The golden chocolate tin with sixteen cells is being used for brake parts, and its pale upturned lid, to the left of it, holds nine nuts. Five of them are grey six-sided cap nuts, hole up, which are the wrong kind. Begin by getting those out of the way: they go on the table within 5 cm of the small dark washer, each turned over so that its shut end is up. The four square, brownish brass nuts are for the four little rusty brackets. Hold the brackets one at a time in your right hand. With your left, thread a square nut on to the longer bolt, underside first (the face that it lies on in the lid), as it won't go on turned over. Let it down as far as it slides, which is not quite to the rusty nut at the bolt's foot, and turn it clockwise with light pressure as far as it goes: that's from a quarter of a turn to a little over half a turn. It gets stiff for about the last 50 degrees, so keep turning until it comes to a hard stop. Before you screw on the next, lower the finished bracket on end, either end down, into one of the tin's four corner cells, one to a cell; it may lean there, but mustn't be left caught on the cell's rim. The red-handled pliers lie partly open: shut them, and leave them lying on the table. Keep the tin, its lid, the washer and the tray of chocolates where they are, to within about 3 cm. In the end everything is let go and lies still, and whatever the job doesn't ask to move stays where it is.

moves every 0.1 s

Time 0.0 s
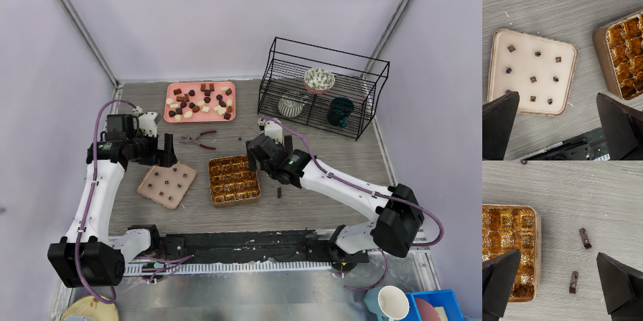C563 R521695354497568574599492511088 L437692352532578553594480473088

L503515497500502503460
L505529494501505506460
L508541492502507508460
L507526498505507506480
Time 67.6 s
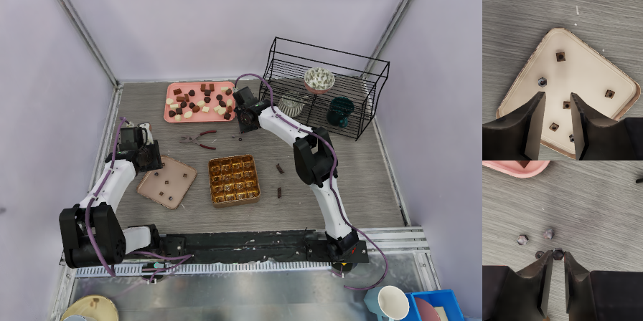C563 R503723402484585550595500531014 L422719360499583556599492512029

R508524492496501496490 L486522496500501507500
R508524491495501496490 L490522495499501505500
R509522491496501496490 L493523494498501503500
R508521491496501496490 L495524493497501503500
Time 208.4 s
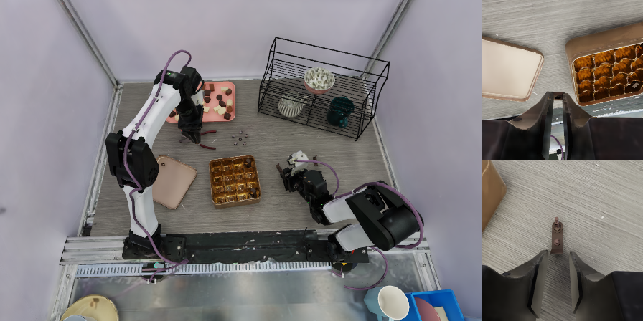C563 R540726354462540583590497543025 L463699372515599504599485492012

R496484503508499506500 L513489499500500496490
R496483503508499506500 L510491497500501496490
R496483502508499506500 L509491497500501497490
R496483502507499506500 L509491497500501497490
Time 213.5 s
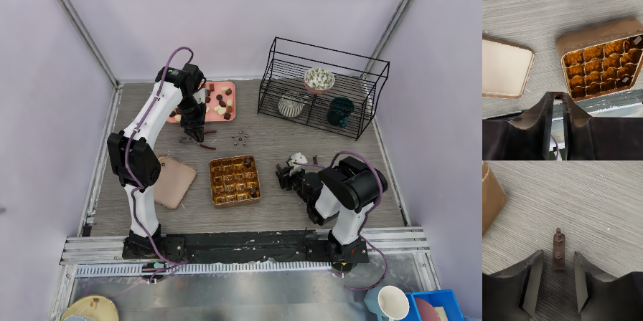C563 R538729357458531585590499545036 L466696372519598504598482492012

R501503499
R501503499
R501503499
R501503499
R501503499
R501503499
R501503499
R501503499
R501503499499501500465 L506501494
R501503499499501500465 L512501488
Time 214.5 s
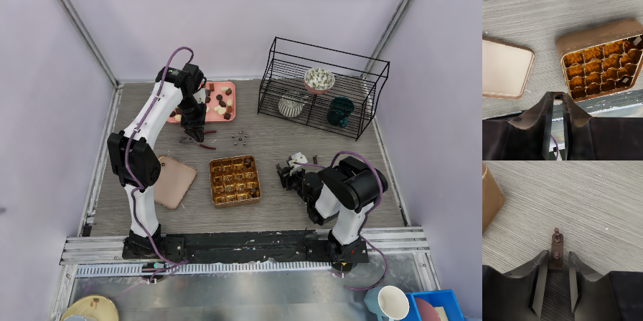C563 R538729358459531586590499544019 L467696372519598504598482492012

R499503498499500500477 L517502483
R498503497499500500487 L517502478499501500490
R499503497499500500487 L514500479
R500503498499500500487 L511498481
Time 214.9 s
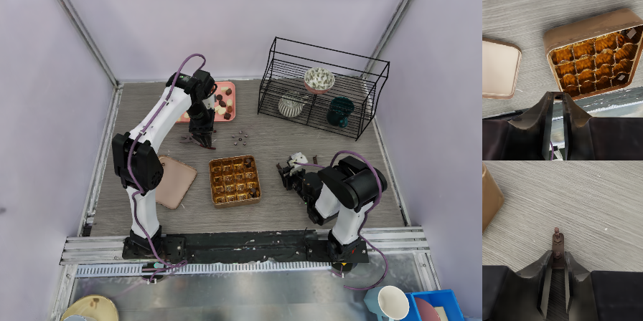C563 R538729358459531586590499544014 L473698367518598502598482490012

R497490501502499502490 L509498483
R496477504506499504490 L508500485
R492471504506501504490 L507502487
R489466504507502504490 L506503488
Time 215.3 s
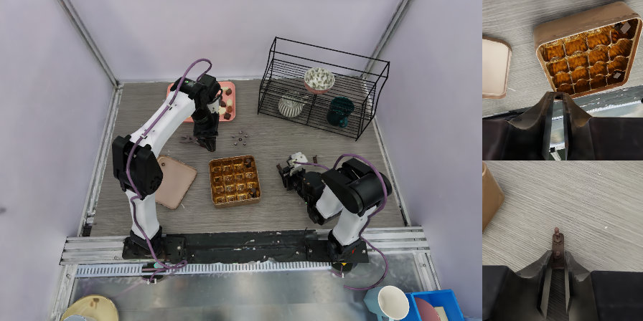C563 R538729357459533585590498544014 L476699363519598503598482490012

R485461505508503504490 L503504491
R483458507508503504490 L500504493
R484458509508505504490 L498502495
R486459509507506504490 L496500495
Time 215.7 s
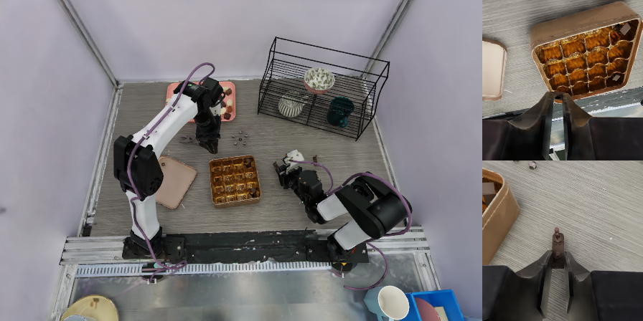C563 R534722356459532586590497544014 L478701363518598503598482490012

R485460508507507504490 L496497495
R483459507506507504490 L496497494
R475454507507509503490 L496497494
R469449507507512503490 L496497494
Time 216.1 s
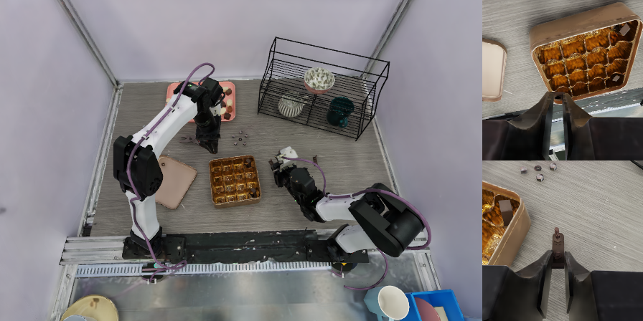C563 R528716356463533587591494541014 L477701362519598503598482490012

R473454507507512504490 L496497495
R474457506507514504490 L497498496
R476460506506516503490 L498500498
R467456504507517503490 L499502499
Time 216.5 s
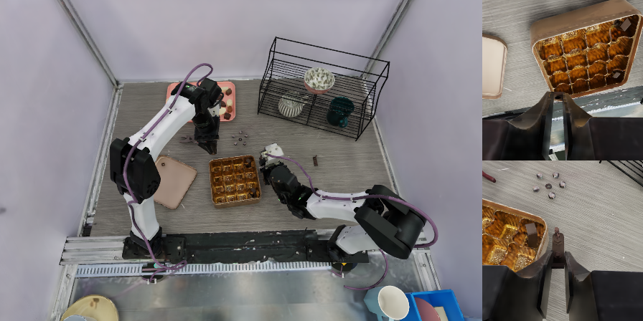C563 R518709356470533590593490535014 L477700361519598504598481491012

R474461506507514505490 L499502500
R476467505506516504490
R476473504505517503490
R464470502505518503490
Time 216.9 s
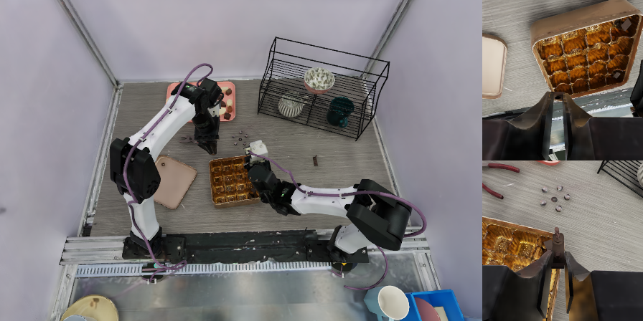C563 R508704356481533593596485525014 L477700361519598504598482491012

R456469500506517504490
R459472500506519504490
R465478500506520503490
R467487498506520502490
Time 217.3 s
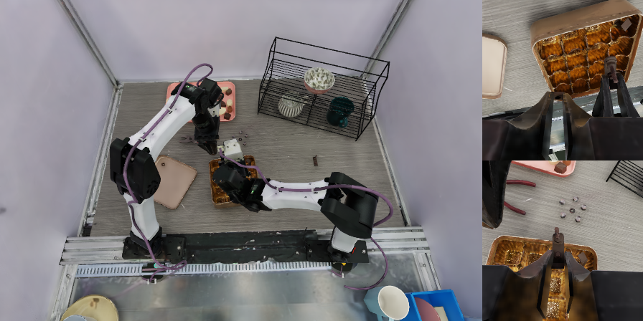C563 R492701356492532594597482514014 L477700361519598504598482491012

R470492497506519502490
R474494497506517502490
R486491498506513503490
R491491498506512504490
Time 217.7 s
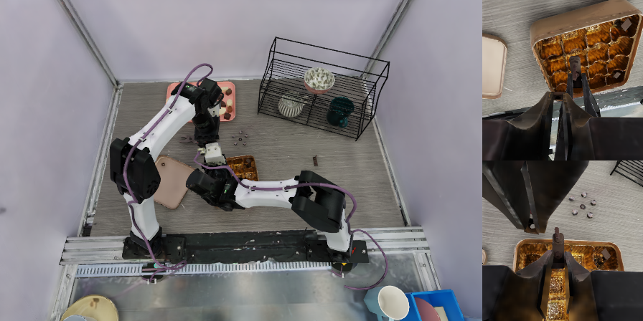C563 R482705355504532595598478504014 L477700361519598504598482491012

R494491499507511504490
R488491499507510505490
R488492498507508505490
R491490497507507505490
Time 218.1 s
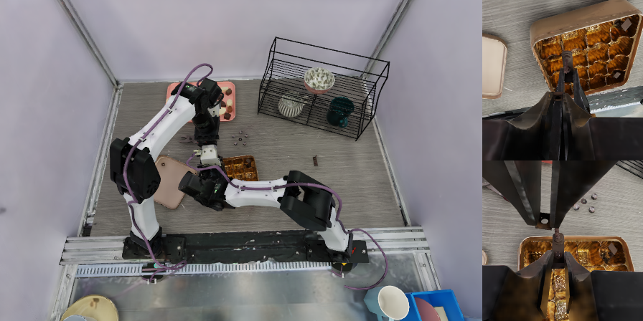C563 R480708355509533594597477498014 L477700361519598504598482491012

R492487499508506505490
R491485500508506505490
R490485500508506505490
R489486499508506505490
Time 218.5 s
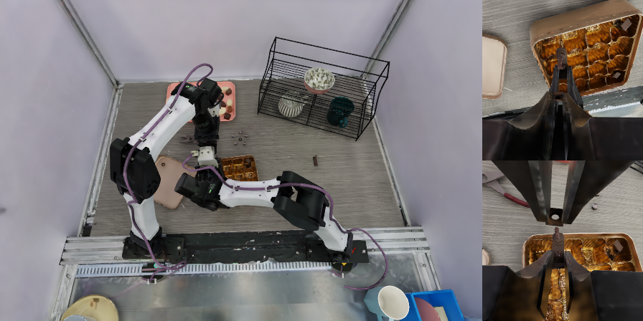C563 R478710355512533594597477496014 L477700361519598504598482491012

R492485498508505505490
R495483498508505505490
R497481499508504505490
R496479501509504506490
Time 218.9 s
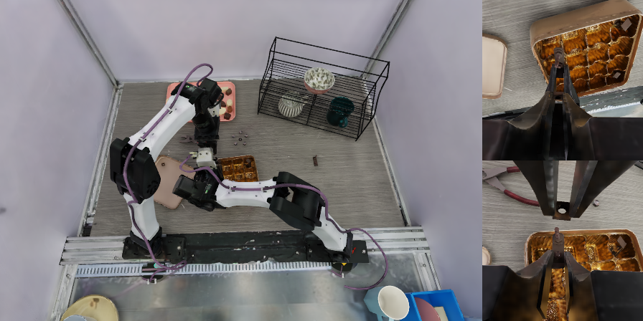C563 R477711354514533593597476494014 L477700361519598504598482491012

R495479501509503506490
R495479501509503506490
R495480501508503506490
R496483501507502505490
